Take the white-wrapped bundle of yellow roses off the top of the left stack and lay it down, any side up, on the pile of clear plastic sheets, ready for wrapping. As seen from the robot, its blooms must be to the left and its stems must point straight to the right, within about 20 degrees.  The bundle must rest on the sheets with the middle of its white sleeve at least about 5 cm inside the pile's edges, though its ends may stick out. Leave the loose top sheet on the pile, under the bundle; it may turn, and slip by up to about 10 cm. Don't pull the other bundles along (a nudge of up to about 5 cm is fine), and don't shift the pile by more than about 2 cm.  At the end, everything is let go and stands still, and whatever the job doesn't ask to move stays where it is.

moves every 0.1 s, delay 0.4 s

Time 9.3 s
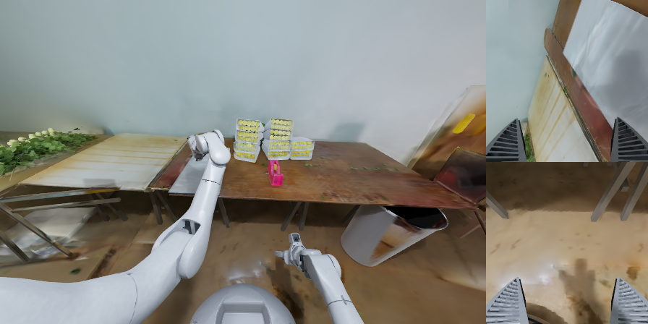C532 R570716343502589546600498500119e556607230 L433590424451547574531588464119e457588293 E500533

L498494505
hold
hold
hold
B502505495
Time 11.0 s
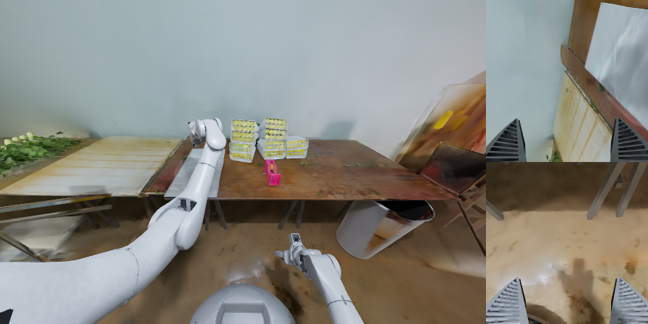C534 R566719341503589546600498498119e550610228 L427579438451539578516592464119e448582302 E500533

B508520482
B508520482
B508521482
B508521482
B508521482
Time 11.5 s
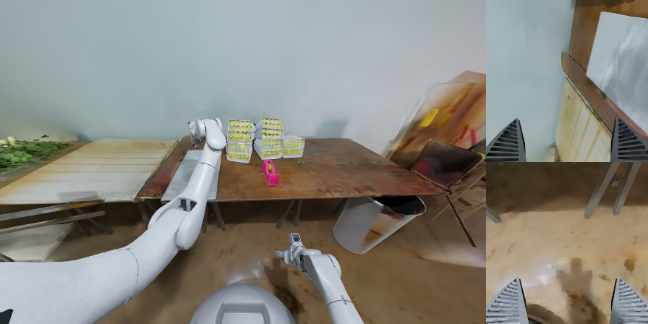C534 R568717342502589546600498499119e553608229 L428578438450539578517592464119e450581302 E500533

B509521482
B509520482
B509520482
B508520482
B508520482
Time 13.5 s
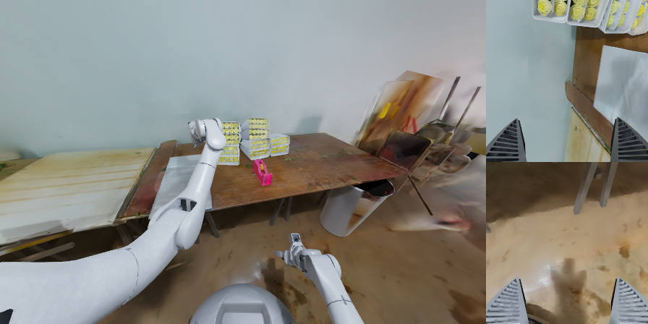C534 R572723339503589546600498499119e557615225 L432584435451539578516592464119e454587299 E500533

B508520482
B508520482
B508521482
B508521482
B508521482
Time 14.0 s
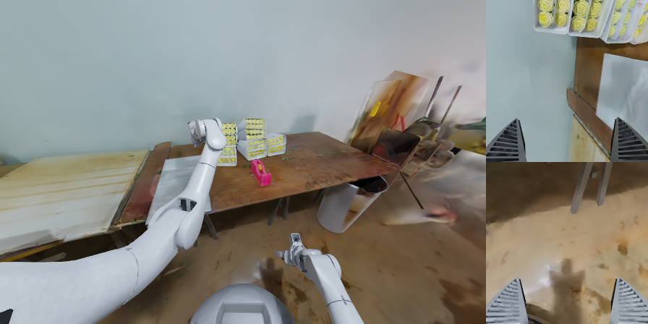C533 R569715344502589546600498500119e555606231 L429575439450539577517592464119e451578304 E500533

B508521482
B508521482
B508521482
B508521482
B508521482
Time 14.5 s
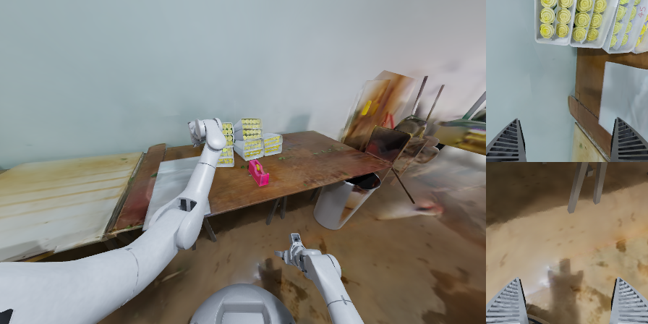C533 R567717341503589546600498499119e552609228 L427578437451539578516592464119e449581301 E500533

B508520482
B508520482
B508520482
B508521482
B508521482
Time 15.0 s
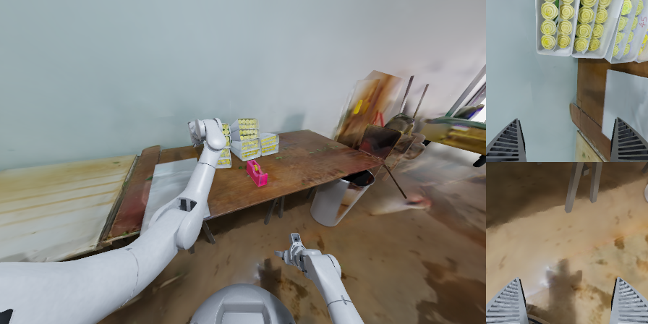C533 R565717342503589546600498498119e550608228 L426578438451539578516592464119e448581302 E500533

B508521482
B508521482
B508521482
B508521482
B508521482
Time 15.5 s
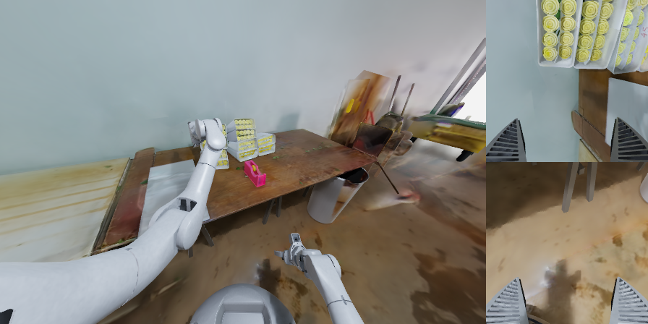C533 R568718340503589546600498499119e553609227 L429578437451539578516592464119e450581301 E500533

B508521482
B507521481
B507520481
B507520482
B507520482
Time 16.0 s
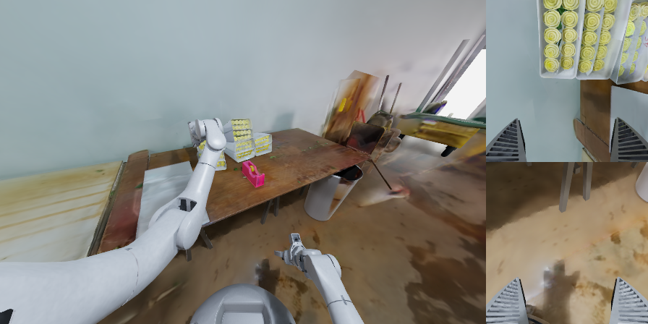C533 R572720344503589546600498499119e557611230 L432580440451539578516592464119e454583304 E500533

B508521482
B508521482
B508521482
B508521482
B507521482
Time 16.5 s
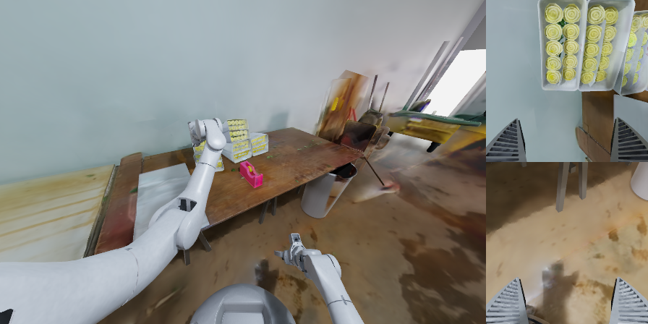C534 R569716342503589546600498499119e554608228 L429577438451539578516592464119e451580302 E500533

B507521482
B507521482
B507521482
B508521482
B508521482
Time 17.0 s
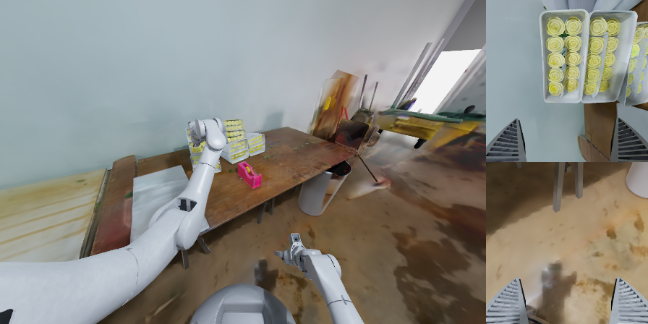C534 R566719340503589546600498499119e552611227 L426580436451539578517592464119e449583300 E500533

B508521482
B508521482
B507521482
B507520482
B507520482
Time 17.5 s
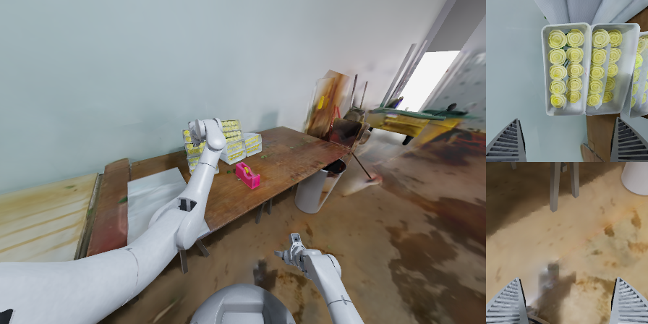C533 R567716343503589546600498499119e552608229 L428577439451539578516592464119e449580303 E500533

B507520482
B507521482
B507521482
B506517487
B504512492
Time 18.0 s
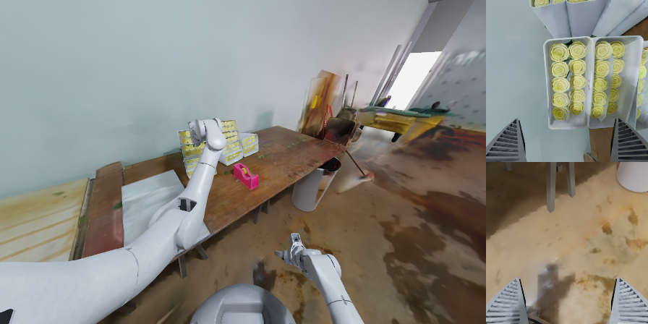C532 R571713338503589546600498499119e556604225 L431573434451539578516592464119e453577298 E500533

B502507496
hold
hold
hold
hold
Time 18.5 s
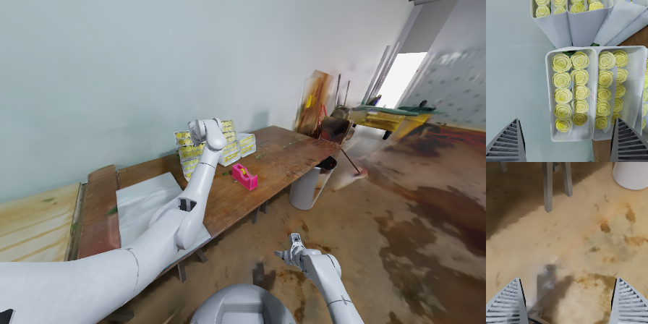C533 R567714340503589546600498499119e553605227 L427574436451539578517592464119e450577300 E500533

L498503505
L497507510501501500500
L496508511
L495508511501500499500
L495508511
L495507511
L496507510
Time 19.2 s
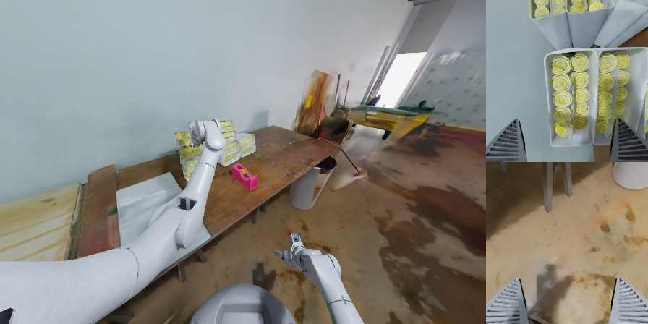C533 R567714340503589546600498499119e553605227 L427576438451539578516592464119e450577300 E500533

L495507511501500499500
L495507511e493493505
L494506510e492492506
L491504509501499500500
L493503508
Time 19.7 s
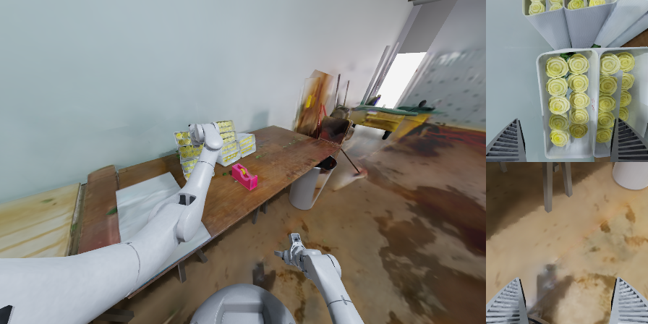C533 R567714340503589546600498499119e553605227 L424580444452539579516592465119e449575302 E500533

L494504507
L495504507501499499500
L496504507
L497503506
L498501503
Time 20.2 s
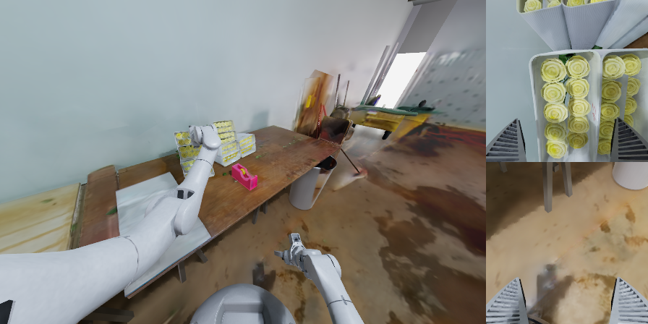C533 R567714340503589546600498499119e553605227 L422584449452538579517592465119e447571305 E500533

L498501503
L497502504e494495503
L497502504e494495503
L493499502
L495500502
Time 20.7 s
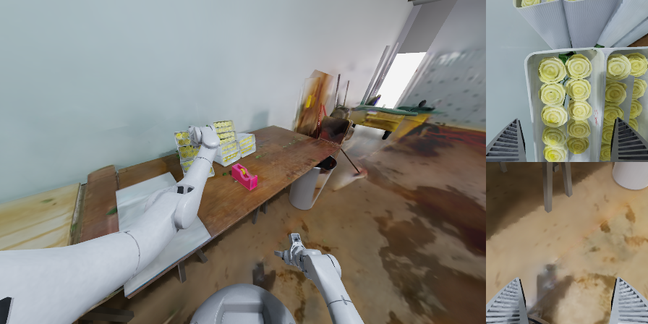C533 R567714340503589546600498499119e553605227 L420585452452538579517592466119e447569306 E500533

L496501502
L497501502
L497500502
L498500502
L498500502
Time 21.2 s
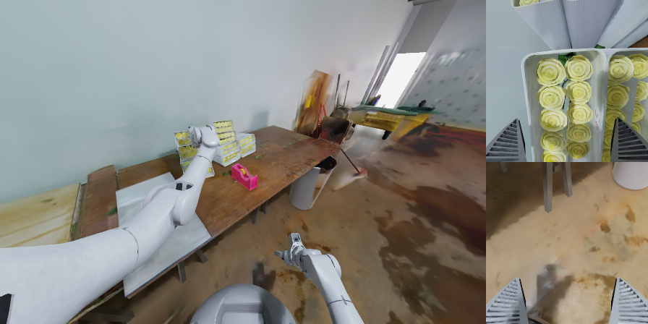C533 R567714340503589546600498499119e553605227 L420586454452538579517592466119e446567308 E500533

L498501502
L499501502
L499501502
L499500502
L499500503
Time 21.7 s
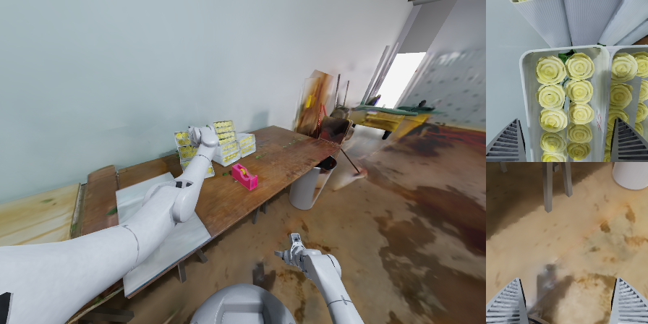C533 R567714340503589546600498499119e553605227 L419587455452538579518592466119e446566308 E500533

L499500503
L500501502
L501501502
L501501502
L502500502
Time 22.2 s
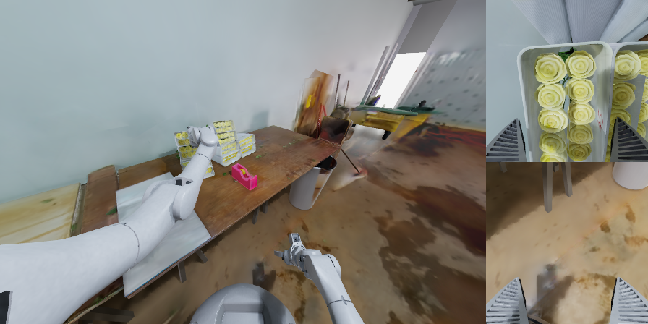C533 R567714340503589546600498499119e553605227 L417587456452538579518592466119e446564309 E500533

L502499501
hold
hold
hold
L501500500501501499460
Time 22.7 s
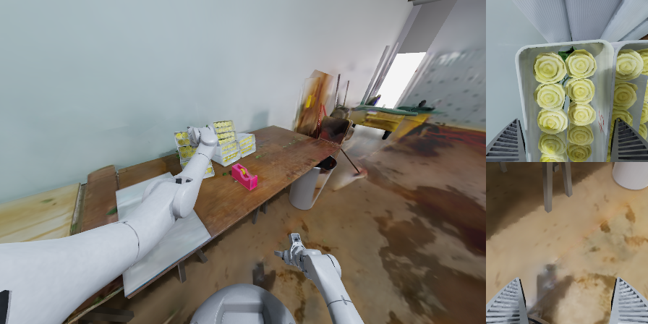C533 R567714340503589546600498499119e553605227 L417588457452538579518592466119e445564309 E500533

L501500500501500499460
L500502500500500500460
L499501500500500500460
L498500499500500500460
L499500499500500500460
L498494497
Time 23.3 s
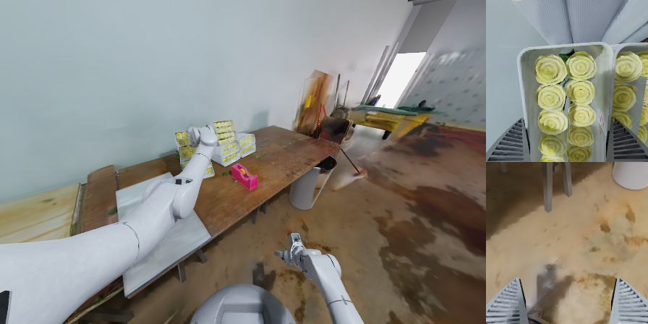C533 R567714340503589546600498499119e553605227 L418587457453538580518593467106e445564309 E500533

L498487495502500501490
L495478488504501502490
L492470483505501503490
L486464471507503504490
L484463460508505505490
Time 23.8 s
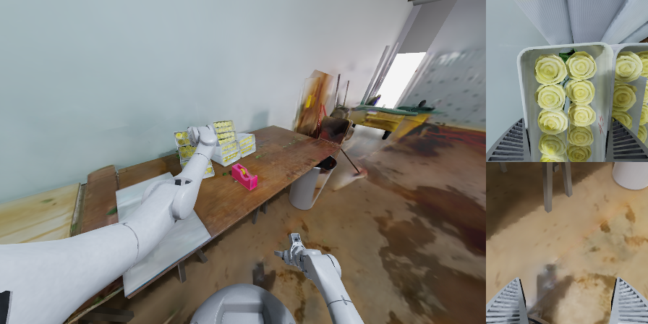C533 R567714340503589546600498499119e553605227 L417587456453538579519592467105e444566308 E500533

L481463454508505506490
L481465452508505505490
L481465453508505505490
L484466453508506505490e465519456
L486470459507505504490e469513460
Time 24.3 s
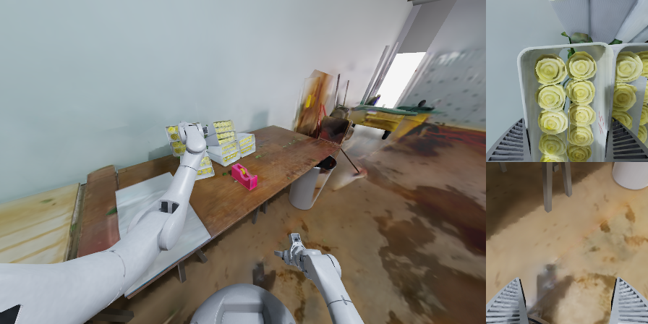C533 R567714340503589546600498499119e553605227 L413572443456529585515596475105e436579296 E500533

L487473464506504504490
L494484480504502503490
L500493493502501502490
L502496499
L501494500
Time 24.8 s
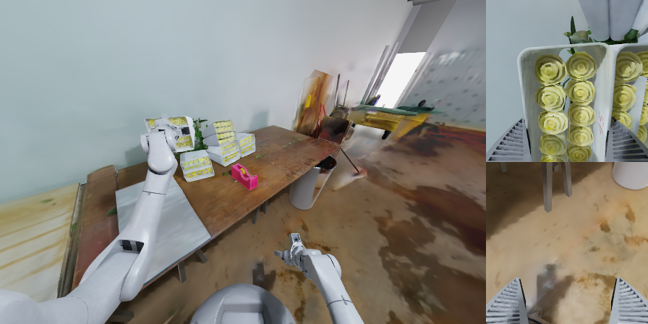C533 R567714340503589546600498499119e553605227 L404556421463515591508599487105e422590277 E500533

L501494500
L501494499
L500496499
L500497500
hold
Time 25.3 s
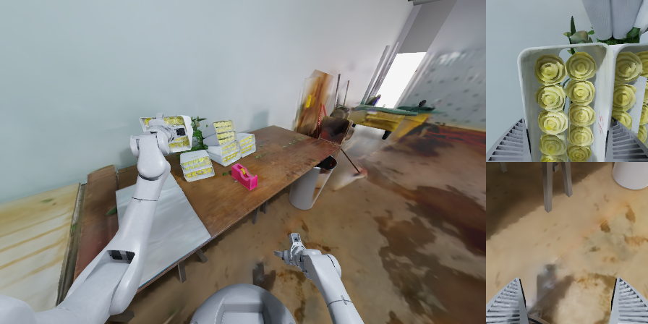C533 R567714340503589546600498499119e553605227 L403555418464513592507599488105e419591273 E500533

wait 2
L500502494500502501490
L500504488500503501490
L501506486500504500490
L502507486499505500490
L502507486499505501490
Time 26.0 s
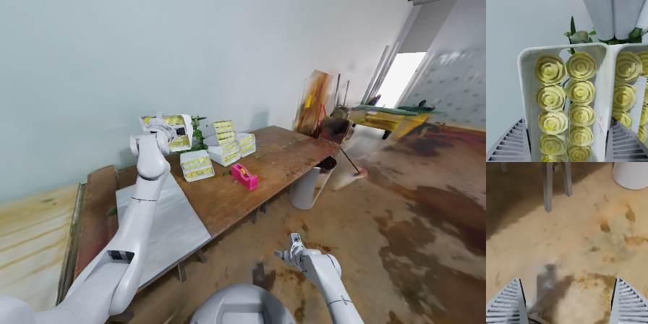C533 R567714340503589546600498499119e553605227 L403553418464512593506599489105e419592272 E500533

L502507485500504501490
L502508485500504500490
L502508486500504500490
L502508486499504501490
L502508486499505501490
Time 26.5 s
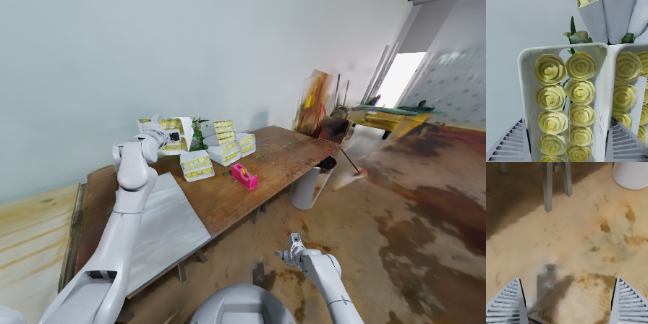C533 R567714340503589546600498499119e553605227 L403555411471512595504599489105e414593262 E500533

L502507486500505500490
L503507486500504500490
L503508485499504500490
L502508485499505500490
L502507486500505501490
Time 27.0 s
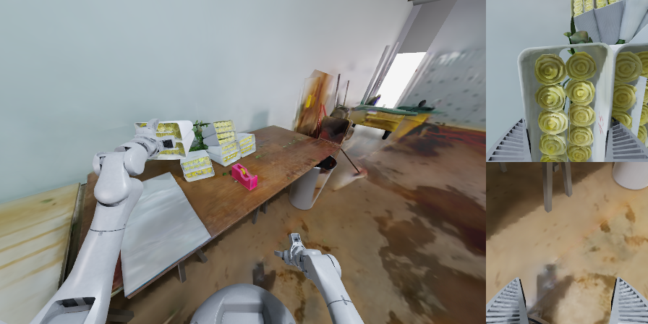C533 R567714340503589546600498499119e553605227 L403558404478512597503599489105e411594251 E500533

L503508486500505501490
L503509486499504500490
L503508486499504500490
L503507486500505500490
L502508485500505500490
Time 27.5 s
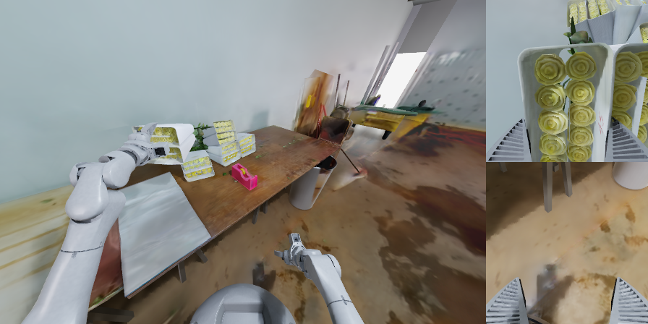C533 R567714340503589546600498499119e553605227 L404561397485511598502599489105e409594240 E500533

L503509485499505500490
L503508486499504500490
L503508486499504501490
L502508486500505500490e495491478
L503508485500505500490e495491478
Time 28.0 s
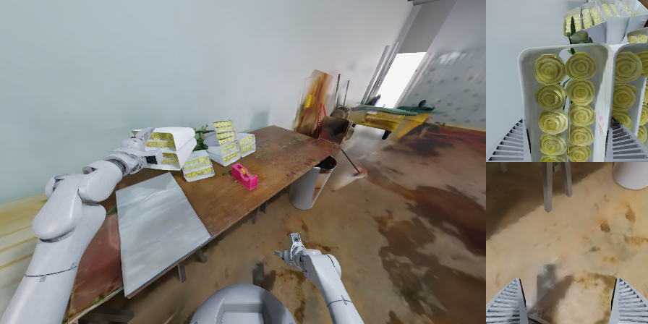C533 R567714340503589546600498499119e553605227 L404563390493511599500599489105e407593229 E500533

L502510485499504500490
L502510486499504500490
L502508486499505500490
L501509485499505500490
L501509486499504500490
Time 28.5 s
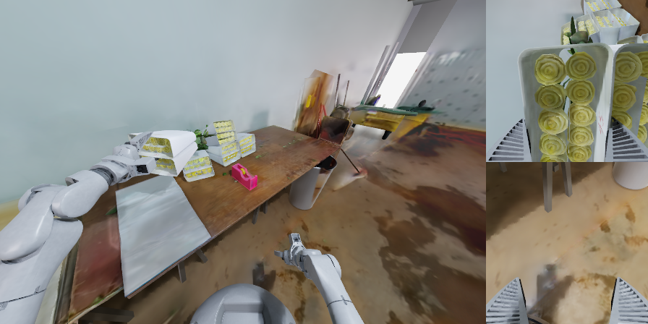C533 R567714340503589546600498499119e553605227 L405566383500511599498599489104e406590219 E500533

L502509486499504499490
L501509486500504499490
L501509485500504500490
L501510485499504499490
L501509485499505499490
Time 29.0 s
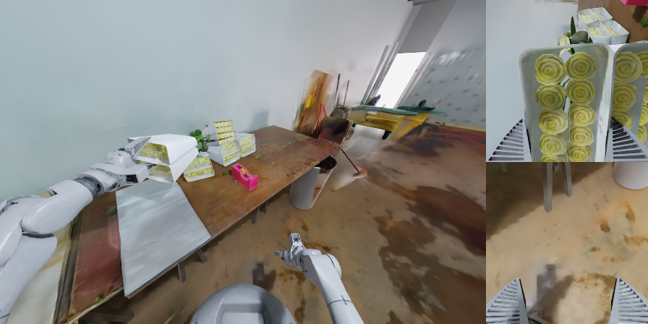C533 R567714340503589546600498499119e553605227 L405568376507511599496599489104e405586210 E500533

L500508485499505499490
L501508486499504500490
L501508486500504500490
L501507485500504499490
L500507485499504499490
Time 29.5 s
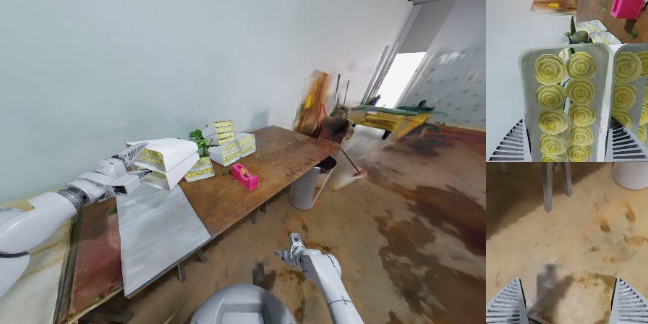C533 R567714340503589546600498499119e553605227 L406571369515511598495599489104e405583204 E500533

L500507486499504499490
L500508486500504499490
L501508486500504499490
L501508485500504499490
L500507485500504499490
